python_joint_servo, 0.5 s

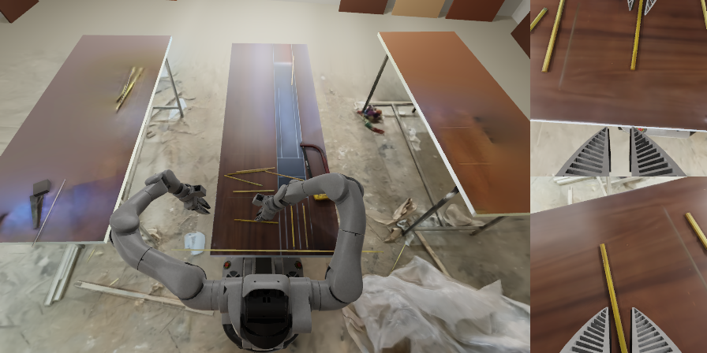R joints 35 -12 -150 -103 108 -12 8, 484 35 48, 13 39 -91, 95 -30 1, 25. L joints -24 66 134 -84 -41 3 -59, 508 299 77, 3 -42 -91, -100 -8 1, 25. Camera -179 18 1380, 57 -1 -82, 0 -100 2
right.servo_j([0.608, -0.212, -2.623, -1.792, 1.883, -0.207, 0.141])
right.gripper.move(0.025)
left.servo_j([-0.412, 1.148, 2.340, -1.463, -0.715, 0.050, -1.035])
left.gripper.move(0.025)

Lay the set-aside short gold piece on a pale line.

right.servo_j([0.555, -0.135, -2.614, -1.667, 1.773, -0.194, 0.277])
right.gripper.move(0.027)
left.gripper.move(0.026)
